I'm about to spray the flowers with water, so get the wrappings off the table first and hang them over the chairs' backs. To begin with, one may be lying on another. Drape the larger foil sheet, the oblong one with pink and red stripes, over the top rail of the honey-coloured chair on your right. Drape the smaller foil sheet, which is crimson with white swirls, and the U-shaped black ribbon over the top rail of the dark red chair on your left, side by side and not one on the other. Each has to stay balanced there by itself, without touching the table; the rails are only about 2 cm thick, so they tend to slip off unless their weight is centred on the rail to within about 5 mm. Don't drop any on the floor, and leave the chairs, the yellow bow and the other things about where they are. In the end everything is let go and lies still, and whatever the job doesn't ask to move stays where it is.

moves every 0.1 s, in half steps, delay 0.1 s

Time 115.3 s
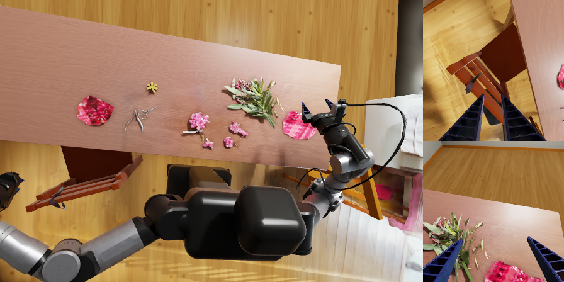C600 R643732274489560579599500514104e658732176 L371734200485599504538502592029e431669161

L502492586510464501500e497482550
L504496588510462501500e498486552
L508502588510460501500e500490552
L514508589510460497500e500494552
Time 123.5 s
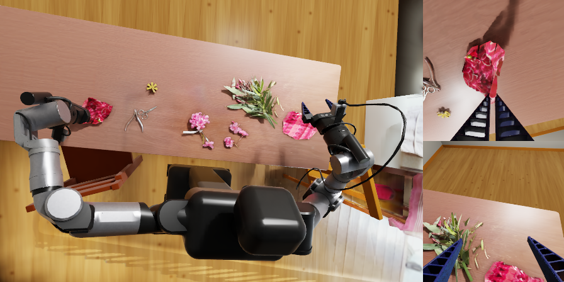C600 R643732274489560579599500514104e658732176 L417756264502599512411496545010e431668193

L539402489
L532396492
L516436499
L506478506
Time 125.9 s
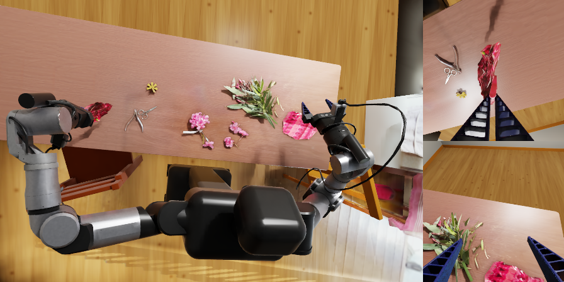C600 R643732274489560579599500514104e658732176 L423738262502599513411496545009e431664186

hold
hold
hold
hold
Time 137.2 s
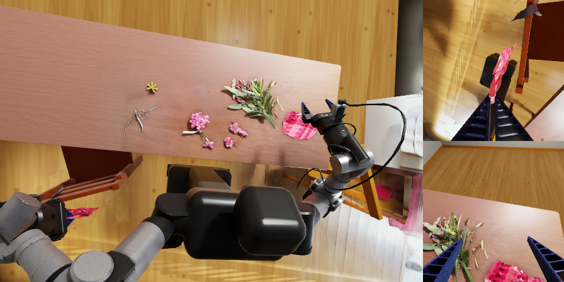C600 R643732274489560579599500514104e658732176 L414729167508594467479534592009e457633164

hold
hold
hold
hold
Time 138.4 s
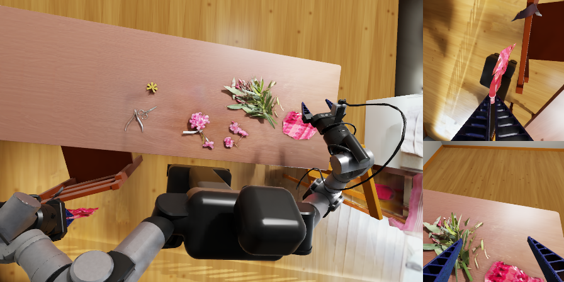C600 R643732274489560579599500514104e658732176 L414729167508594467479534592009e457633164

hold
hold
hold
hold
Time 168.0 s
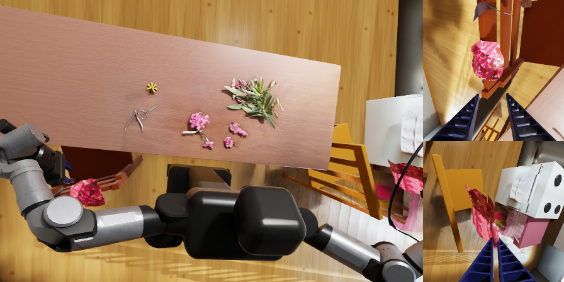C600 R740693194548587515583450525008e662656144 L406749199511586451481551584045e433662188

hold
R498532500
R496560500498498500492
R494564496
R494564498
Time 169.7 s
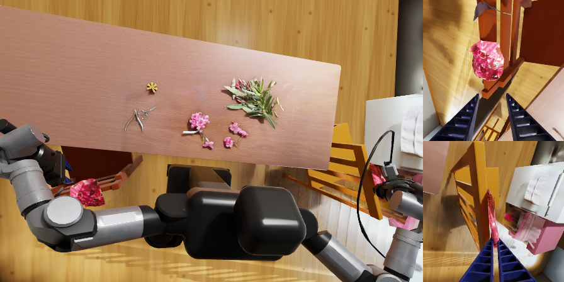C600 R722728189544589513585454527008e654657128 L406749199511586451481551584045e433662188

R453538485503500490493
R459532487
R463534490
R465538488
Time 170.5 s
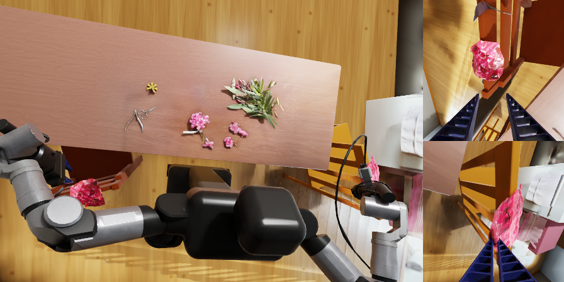C600 R710740185548587515582450527008e648657122 L406749199511586451481551584045e433662188

R485522493e496492502
R492520495
R498518498
R496518500
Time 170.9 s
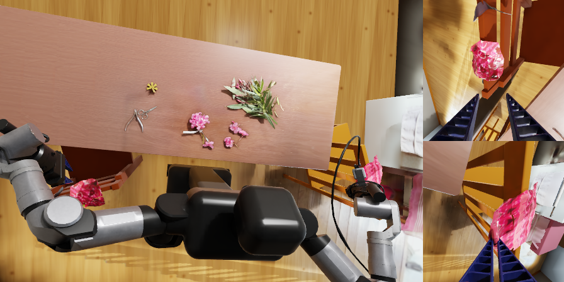C600 R708745184548587514582450527008e648657122 L406749199511586451481551584045e433662188

R498514500
R498512502
R498512502
R498512502
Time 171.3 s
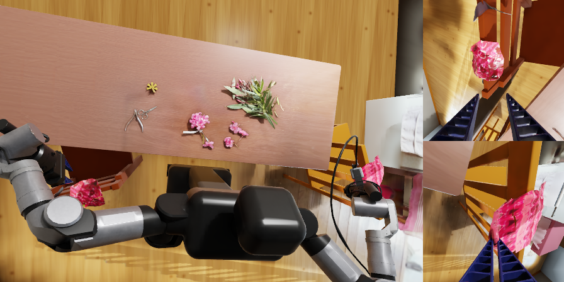C600 R708747184548587514582450527008e649657123 L406749199511586451481551584045e433662188

R496510502e501488510
R498506502e499486510
hold
hold
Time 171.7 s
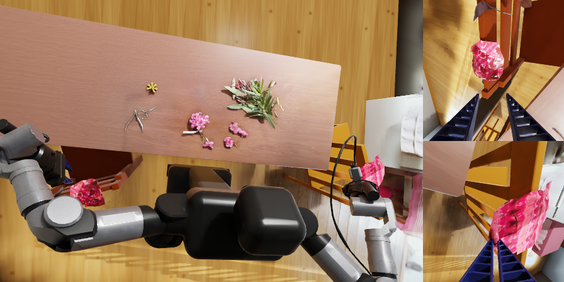C600 R708749184547587514583451527008e649656124 L406749199511586451481551584045e433662188

hold
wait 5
R500500500502500500519
R500500500500500500519
R498500498500502500514
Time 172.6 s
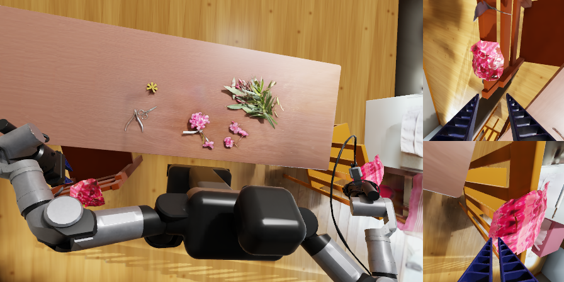C600 R708749184548587515582450527017e649656124 L406749199511586451481551584045e433662188

hold
hold
hold
hold
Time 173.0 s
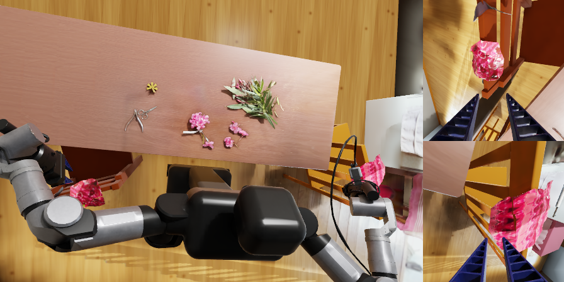C600 R707749184548587514583450526025e649656124 L406749199511586451481551584045e433662188

R496488498
R490474497
R486458495500500500505
R483446493500500500505
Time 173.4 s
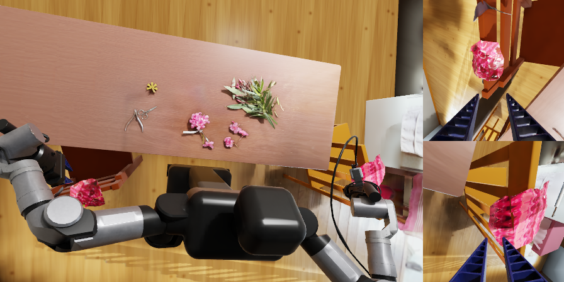C600 R706745184547587515583450526026e647655123 L406749199511586451481551584045e433662188

R481432491500500498511
R477424492500500498508
R478422494500500498512
R478420494500500498508
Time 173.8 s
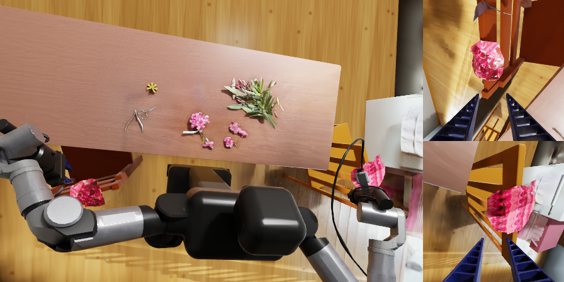C600 R701732182547587515583451527038e640652118 L406749199511586451481551584045e433662188

R488452495500500498505
R500482498
hold
hold
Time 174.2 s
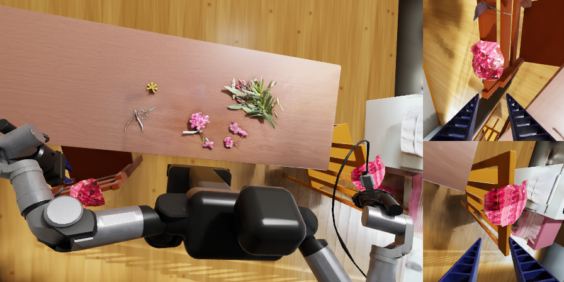C600 R699724182548586515582450527044e636651117 L406749199511586451481551584045e433662188

hold
hold
hold
hold
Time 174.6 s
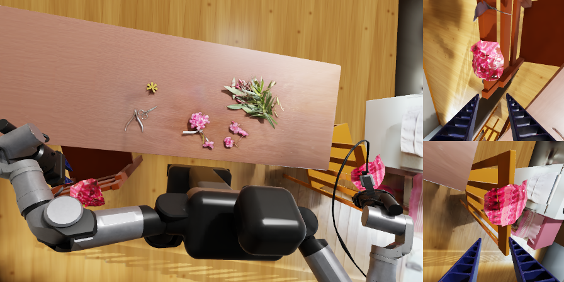C600 R699724181548586515582450527044e636651117 L406749199511586451481551584045e433662188

hold
hold
hold
hold
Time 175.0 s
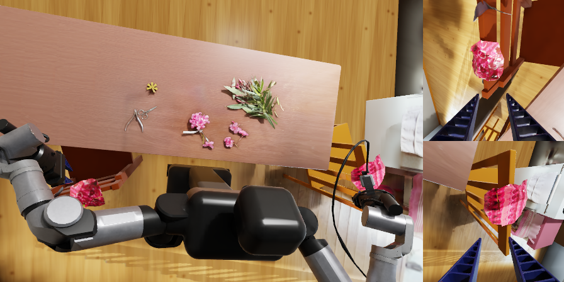C600 R699724181548586515582450527044e636651117 L406749199511586451481551584045e433662188

hold
hold
hold
hold
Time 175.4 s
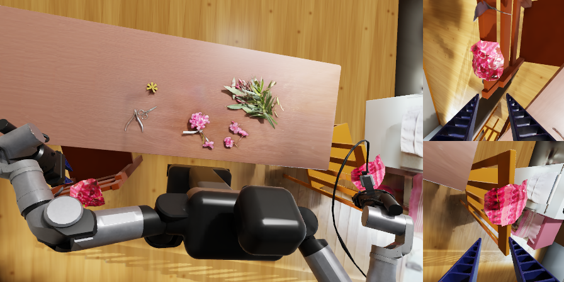C600 R699724181548587515582450527044e636651117 L406749199511586451481551584045e433662188

hold
hold
hold
hold
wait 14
done
